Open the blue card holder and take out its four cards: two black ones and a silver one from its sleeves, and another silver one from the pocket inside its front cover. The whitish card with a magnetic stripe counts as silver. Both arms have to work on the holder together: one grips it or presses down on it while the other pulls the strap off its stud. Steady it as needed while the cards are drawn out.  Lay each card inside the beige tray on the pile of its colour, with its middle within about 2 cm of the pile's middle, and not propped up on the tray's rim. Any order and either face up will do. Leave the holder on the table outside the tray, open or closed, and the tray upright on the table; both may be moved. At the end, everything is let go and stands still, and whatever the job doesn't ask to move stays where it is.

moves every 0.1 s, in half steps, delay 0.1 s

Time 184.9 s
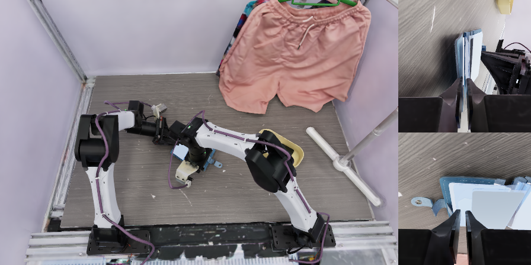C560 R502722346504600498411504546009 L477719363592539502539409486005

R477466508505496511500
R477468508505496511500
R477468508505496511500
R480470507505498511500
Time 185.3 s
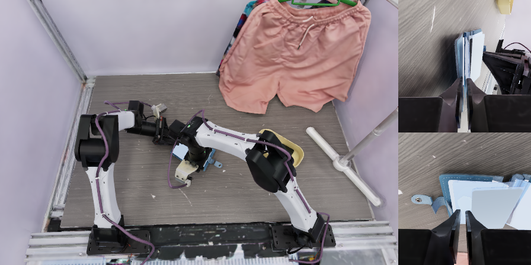C560 R502721347504600498411504546009 L477719363592539502539409486005

R481476506505498511500
R484482505503498510500
R484482505503498510500
R484482505503498510500
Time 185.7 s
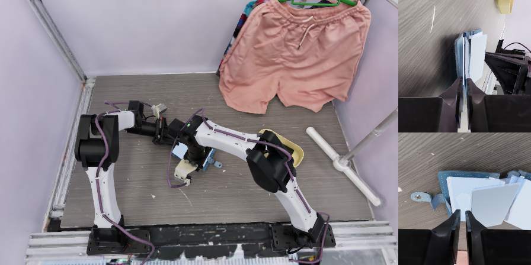C560 R501720347503600498411504546009 L477719363592539502539409486005

R486484505504498508500
R486488505504498508500
R490492503
hold
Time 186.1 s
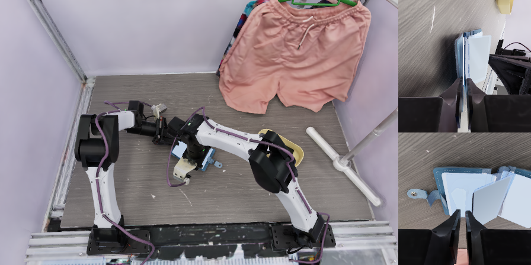C560 R499717347499600500411499545009 L477719363592539502539409486005

R503508500
R503508500
R503508500
R503508500
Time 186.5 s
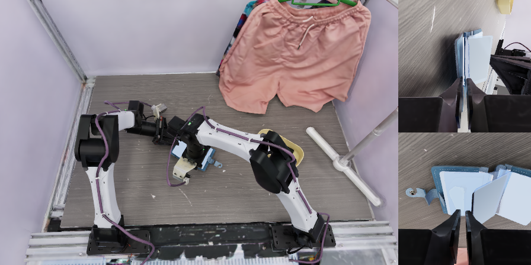C560 R499717348498600500411498545009 L477719363592539502539409486005

R503508500
R503508500
R503508500
R503508500
R503508500
R492500504
R482492511502500501500
R472486514504500505500
R467484518504500508500
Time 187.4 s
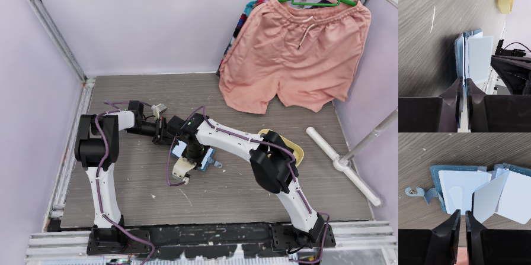C560 R497715348497600501411496544009 L477719363592539502539409486005

R475492514502502507500
R496500509500504500500
R500506510498506499500
R499508512500506500500
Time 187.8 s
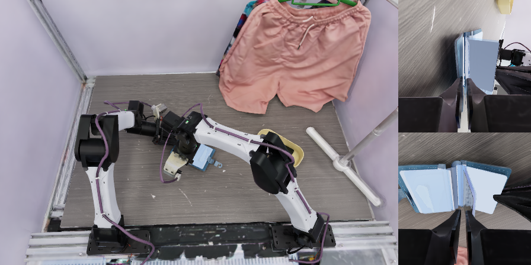C560 R488712352484598507411482542009 L477719363592539502539409486005

R500512510498506499500
R503514510500506497500
R508520506498506496500
R511522505498506496500
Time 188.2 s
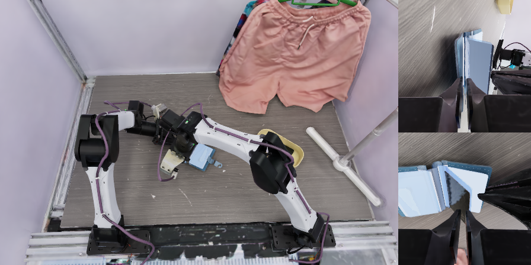C560 R483711355476597511413474541009 L477719363592539502539409486005

R519524501496506492500
R524530498494506491500
R528532496494506491500
R528536496494506491500
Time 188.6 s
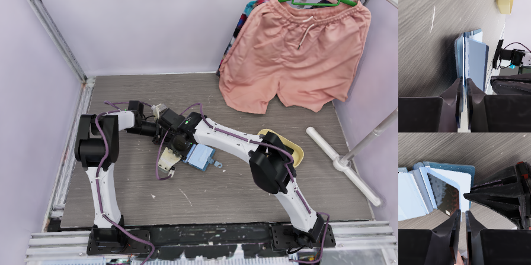C560 R479711357470594514414467540009 L477718363592539502539409486005

R525534496496506492500
R527524497496506492500
R530518497495508489500
R535514493494508488500
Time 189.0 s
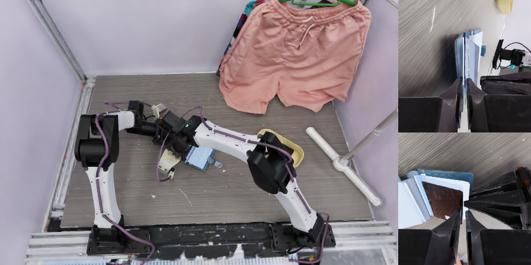C560 R477714357467593515415464539009 L477718363592539502539409486005

R536512492493508485500
R539514491492506484500
R540514490492506484500
R540514490492506484500
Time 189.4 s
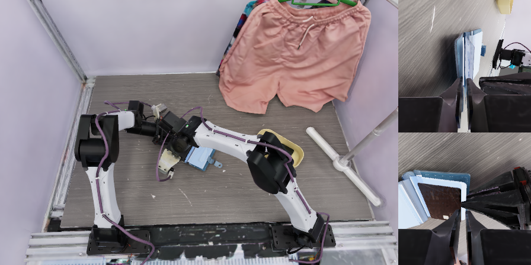C560 R477714357466593515416463539009 L477718363592539502539409486005

R536512492493506485500
R532510494494506488500
R527508497497506490500
R519504501498504493500
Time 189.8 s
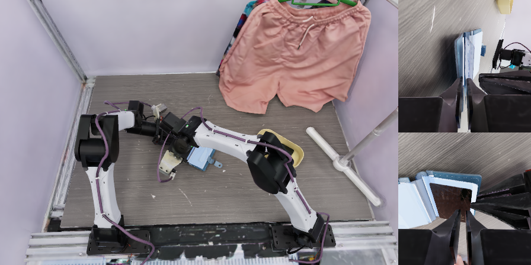C560 R480715356471595513414468541009 L477718363592539502539409486005

R509502502
R503500502
R499498504
R496496505
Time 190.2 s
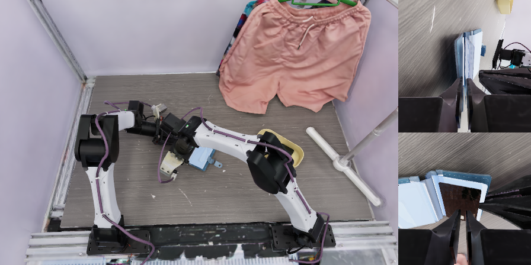C560 R482716355474596512414471542009 L477718363592539502539409486005

R496496505
R496496505
R495496504
R495496504
R493496502
R493498502
R493498502
R496500502
hold
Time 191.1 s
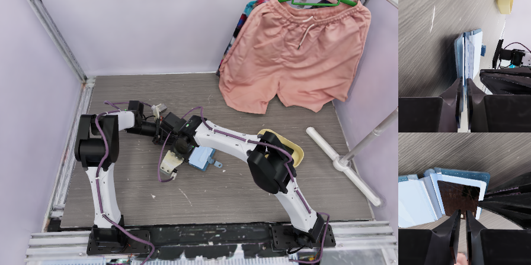C560 R482715356474596512414471542009 L477718363592539502539409486005

hold
hold
R509500494504500505512
R523498489506500512512
R536496482508500516508
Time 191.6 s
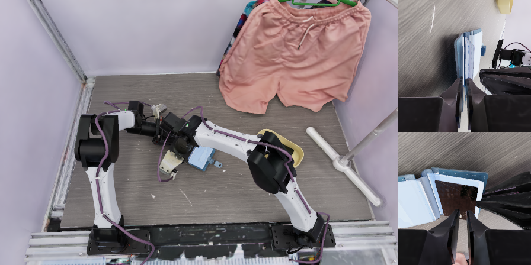C560 R482717355473595513414470542016 L477718363592539502539409486005

R537476483510500520500
R511454498516500532520
R494454505520498540520
R488466506519496541515
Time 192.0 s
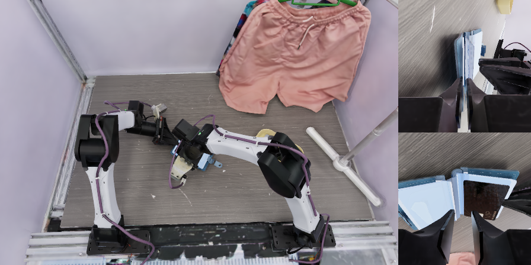C560 R489718353468593517417464542032 L477718363592539502539409486005

R488476503518496540500
R484474505519496541500
R481468506521496543500
R480462507522496544500
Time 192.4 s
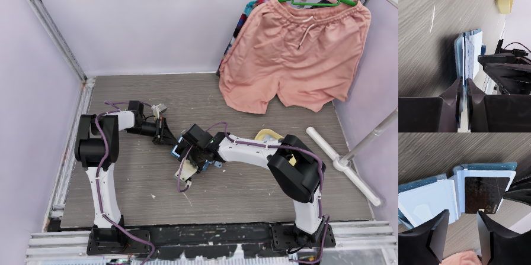C560 R491718353456587523423450540040 L477718363592539502539409486005

R479460509522496544500
R476468509519496539500
R474476508516496532500
R474480508513496527500
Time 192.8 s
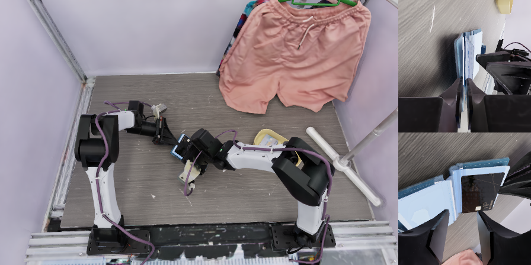C560 R490718353444578529431437535040 L477718363592539502539409486005

R476488505509496521500
R482498501507496518500
R486508499504496515500
R491518496502496511500
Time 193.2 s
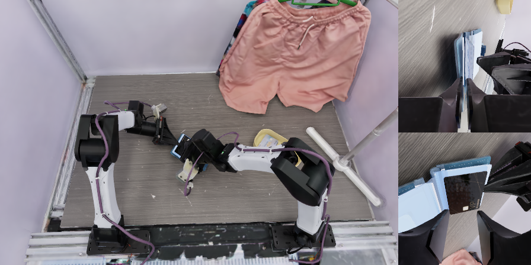C560 R487716355437570533437429531040 L477718363592539502539409486005

R495520494500496507500
R499518492498498506500
R500514493
R502514491
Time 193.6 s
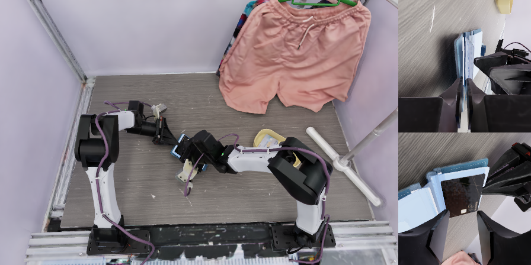C560 R486716356435568534439427530040 L477718363592539502539409486005

R503514490
R503516490
R503516490
R501508496
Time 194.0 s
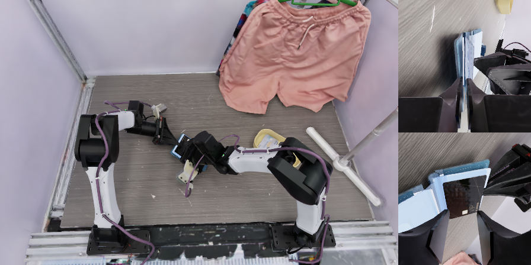C560 R486717355434568533439426530040 L477718363592539502539409486005

hold
hold
hold
hold
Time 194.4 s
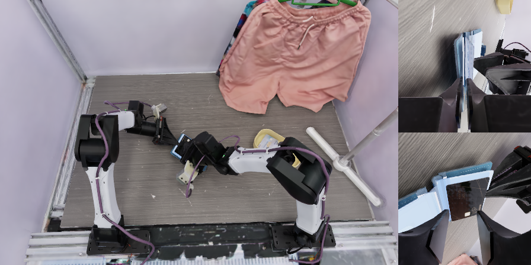C560 R486718355434567533440426530040 L477718363592539502539409486005

hold
R500506500
R498510499
R497516500
R497520500
R493516502
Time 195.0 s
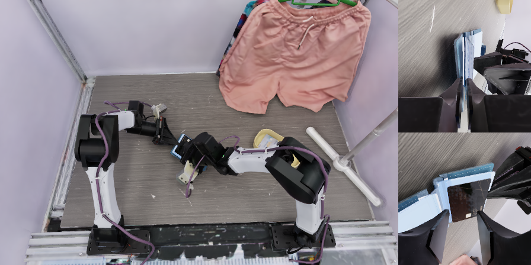C560 R486719355434567533440426530040 L477718363592539502538409486005

R489508505
R485502507
R484502508
R484502508
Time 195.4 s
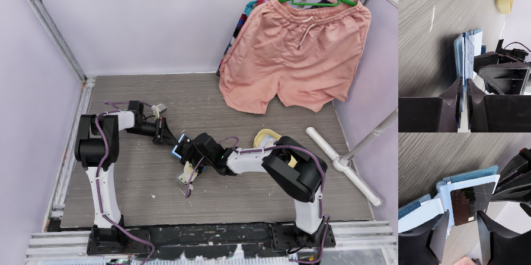C560 R485721355434567533440426530040 L477718363592539502538409486005

R487500508
R488500509
R488500509
R488500509
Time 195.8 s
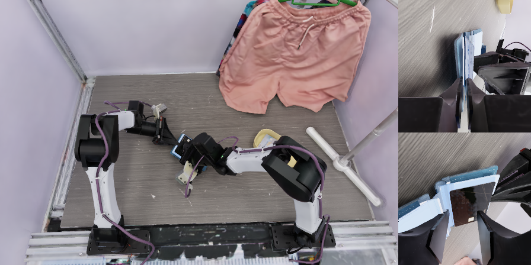C560 R485721355434568532440426531040 L477719363592539502539409485005

R488500509
R488500509
R488500509
R488500509
R488500509
R488500509
R488500509
R488500509
R487496508
R487492508
R486490509
R484486508
R485480507506500505500
R487476508509500512500
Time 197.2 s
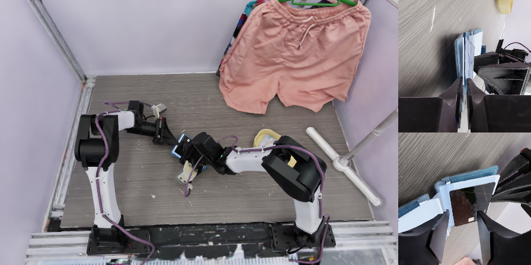C560 R485721355434568532439427532040 L477718363592539502539409486005

R488472506511500515500
R488468506515500521500
R489464505515498523500
R489462505514498525500
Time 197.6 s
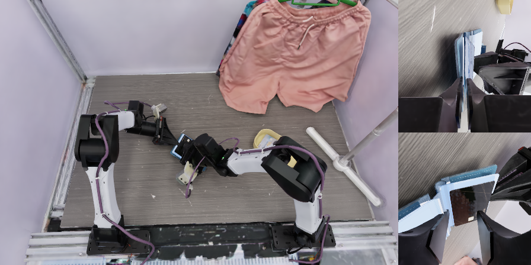C560 R485721355433566534442425530040 L477718363592539502539409486005

R490458503514498525500
R489456502514498525500
R490456500514498525500
R490452503514498525500
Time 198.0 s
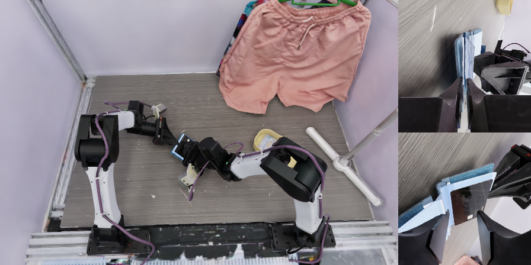C560 R485720355427558536448418526040 L477718363592539502539409488005

R489454505512500521500
R488456509510500517500
R488460509508500513500
R491466506506500509500
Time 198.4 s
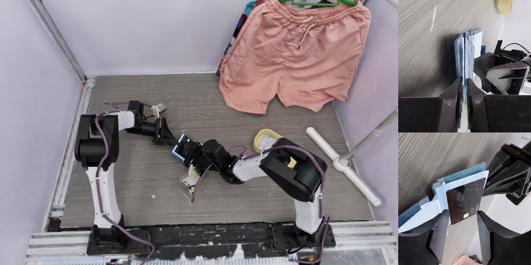C560 R485718354423552538454414523040 L477718363592539502539409488005

R494472505505500506500
R495474504505500506500
R496474505505500506500
R496476505504500505500
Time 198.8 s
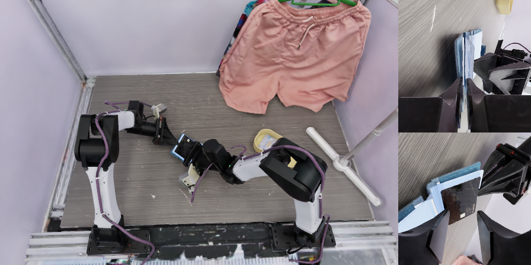C560 R484717355422550538455413523040 L477718363592539502539409487005

R498480503
R499488502
R500496500
hold
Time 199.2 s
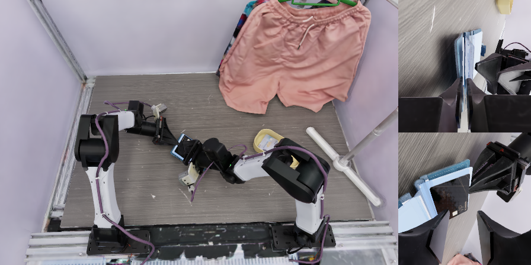C560 R484714355421548539457412521040 L477718363592539502539409486005

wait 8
R504506498496500492500
R507508498492500484500
R508512496489500477500
R507504498491500476500
R502504501492500477500
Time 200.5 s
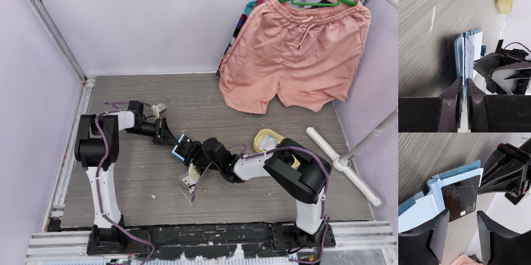C560 R485716354424554536452416525040 L477718363592539502539409486005

R502512504493500475500
R504522505493500475500
R502526507495500474500
R504526505497500478500
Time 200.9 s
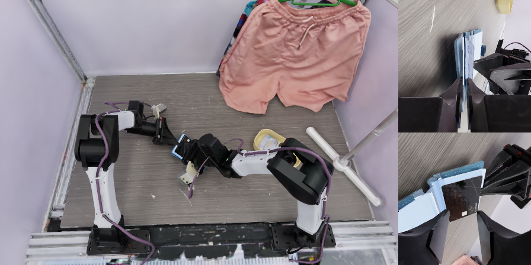C560 R485716354428561533446421530040 L477718363592539502539409486005

R500526507499500482500
R496528505499500484500
R492528507501500486500
R488524509501500488500
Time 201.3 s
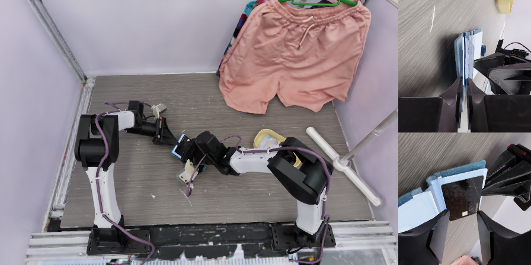C560 R485717355431565532443424532040 L477718363592539502539409486005

R486522509503498490500
R484522508503498490500
R486520505503498490500
R490520503503498490500
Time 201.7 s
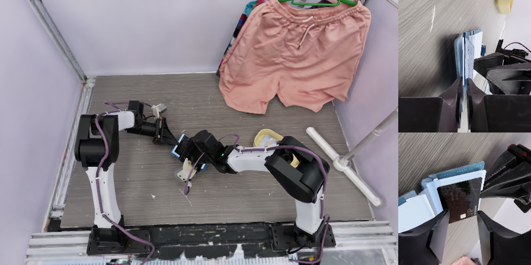C560 R484717356432565533443424532040 L477718363592539502539409486005

R493520500503498490500
R493520500503498490500
R493520500504498491500
R493520500504498491500
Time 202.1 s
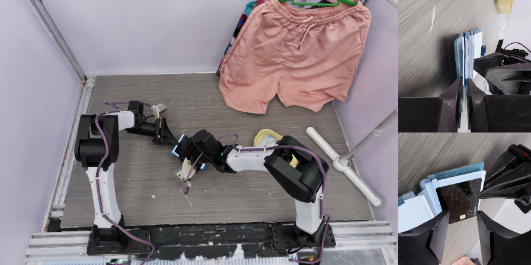C560 R484717357432566533443425532040 L477718363592539502539409486005

R496518499503498492500
R498514499502498494500
R498514499
R498514499
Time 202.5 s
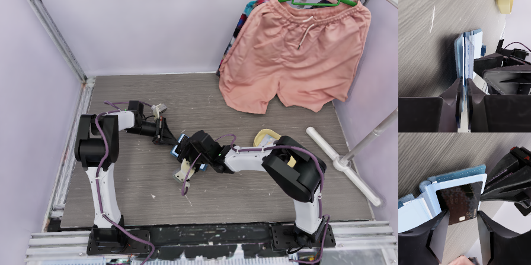C560 R483718357434567534440426530040 L477719363592539502539409485005

R498514499
R498512499
R498512499
R498514499
R498514499
R498512499
R500512500
R498504499497498500518
R497494500497498500518
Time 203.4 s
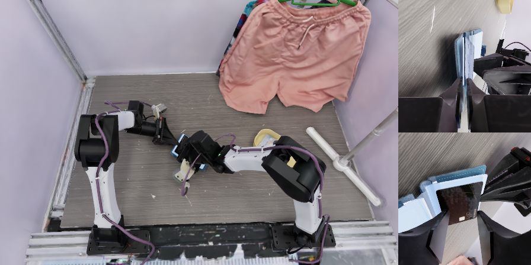C560 R483718357434567534440426530042 L477719363592539502539409485005

R498488499496500499514
R504488498
R509490494
R514494491
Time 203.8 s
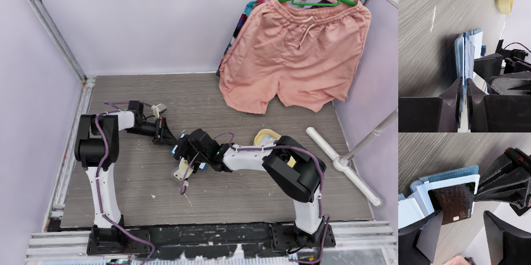C560 R482716357434567534439426529058 L477719363592539502539409486005

R521496488
R525498486
R525506486
R521510488
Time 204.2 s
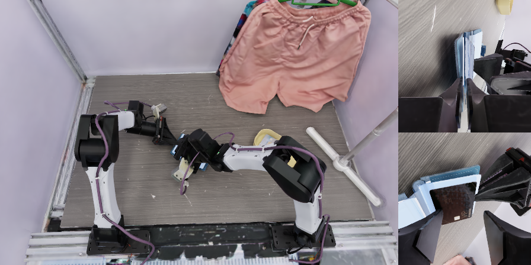C560 R482717357435568534439427529058 L477718363592539502539409487005

R516512492
R512512494
R510506497
R504506501
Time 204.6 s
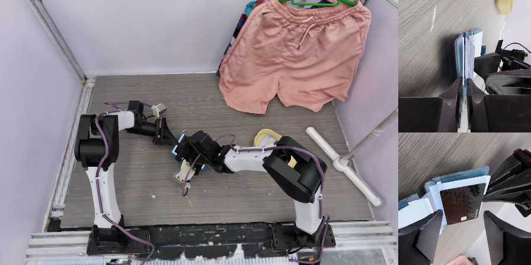C560 R483718356435569533438427530058 L477718363592539502539409487005

R499506502
R494506505
R490502507
R490502507
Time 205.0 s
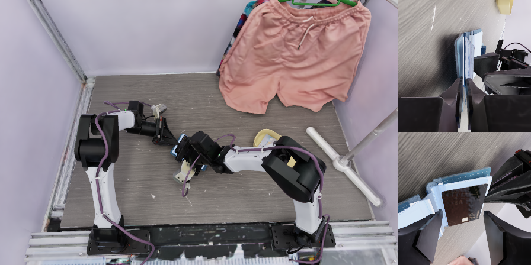C560 R483719356435569533438428530058 L477719363592539502539409486005

R491500506
R492500507
R492500507
R492500507
R491500506
R492500507
R492498507501500506500
R492498507501500506500
R492500507
R492500507
R492500507
R492500507
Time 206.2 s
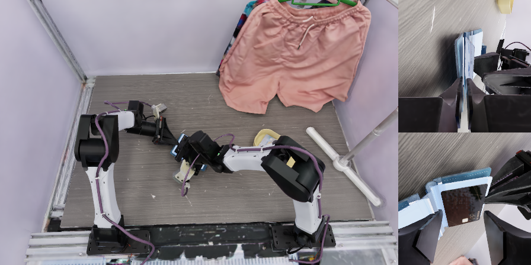C560 R483719356436570533437428530058 L477719363592539502539409485005

R492498507501500506484
R492500507501500506484
R491498506501500506488
R487492508503500510500
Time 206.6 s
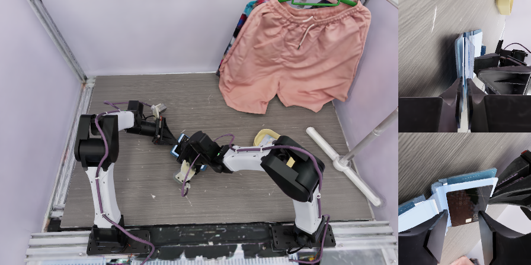C560 R484720356437571532436429531043 L477718363592539502539409486005

R487490508503500510500
R487490508503500510500
R487490508503500510500
R487492508503500510500
R487492508503500510500
R487490508503500510500
R487490508503500510500
R487490508503500510500
R487490508503500510500
R487490508501500508500
R487490508501500508500
R487490508503500510500
R487490508503500510500
R487490508501500508500
R488490506501500508500
R488490506501500508500
R488490506501500508500
R488486506501500508500
R488484506501500508500
R488480506501500508500
R488476506501500508500
R488476506501500508500
R488476506501500508500
R488478506501500508500
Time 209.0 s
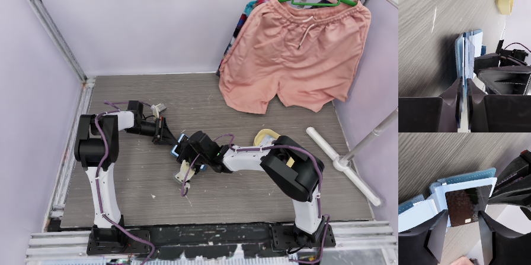C560 R483720356437570533437429531043 L477719363592539502539409486005

R492480504501500508500
R492480504501500508500
R492482504501500508500
R492482504502498507500
R492482504502498507500
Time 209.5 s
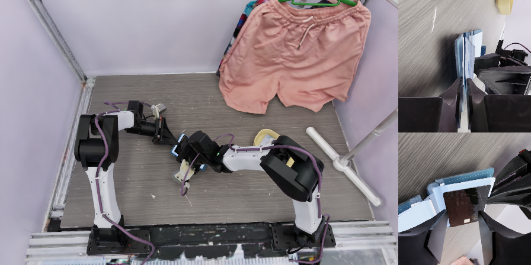C560 R483720356437570533437429532043 L477718363592539502539409486005

R493482502502498507500
R493482502504498505500
R493484502
R493484502
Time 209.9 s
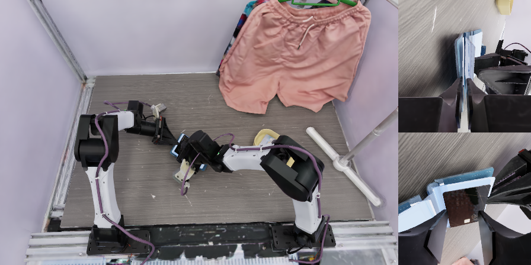C560 R483720356436570532438428532043 L477718363592539502539409486005

R493484502
R493484502
R495486504
R496486502
R496488502
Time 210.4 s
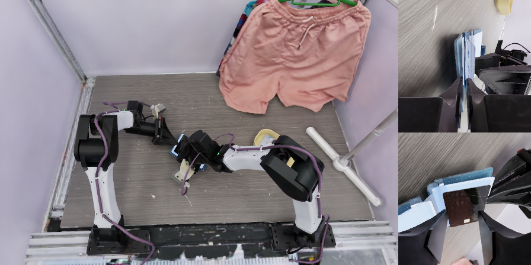C560 R483720356435569532438428532043 L476718363592539502539409487005

R498488503
R498488503
R498488503
R496488502
R496490502
R498490503
R498490503
R496490502
R496492502
R496492502
R496492502
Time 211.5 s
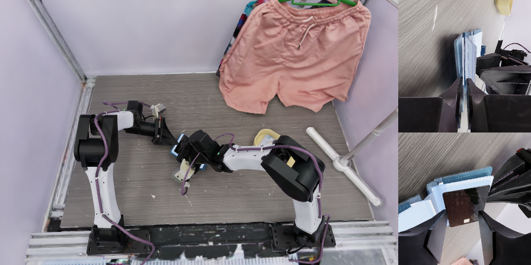C560 R483719356435569532438428532043 L476718363592539502539409487005

R496492502
R496494502
R496494502
R495494504
R495494504
R496494502
R496494502
R496494502
R499492502504500508495
R501490498506500512495
R504490495509500519500
R504488495509500521500
